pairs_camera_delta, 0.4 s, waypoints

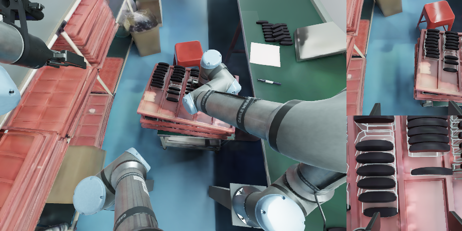R 175 -138 846, 10 25 96, 96 23 -16, 87. L -318 -158 458, 8 -9 99, 99 7 -8, 87. Camera 1010, -5 -40 -91

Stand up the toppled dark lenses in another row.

R: position x=-76 y=+77 z=+103 rotation rx=+28.4 ry=+5.9 rz=-5.2 grip=+1 | L: grip=+1
